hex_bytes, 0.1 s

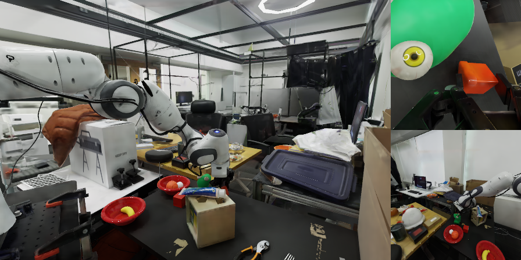R 130 474 875, 12 92 37, 83 -30 48, 45. Camera 519, 0 19 98, 100 2 0

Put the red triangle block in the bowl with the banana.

80080E7CB807802807EF5
